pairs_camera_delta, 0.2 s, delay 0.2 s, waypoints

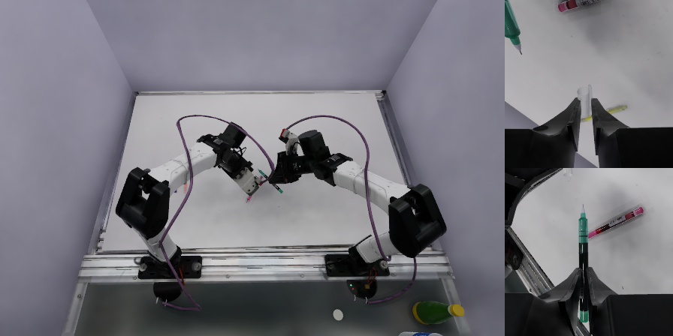R 69 36 929, -76 9 65, 63 -16 76, 9. L -53 -6 984, 34 31 89, -68 73 0, 13. Camera 951, 0 -49 -87

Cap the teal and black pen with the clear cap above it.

R: position x=+1 y=-1 z=+0 rotation rx=+0.4 ry=+0.3 rz=+0.0 grip=-9 | L: position x=+27 y=-15 z=-16 rotation rx=+4.6 ry=+6.3 rz=-3.1 grip=-13
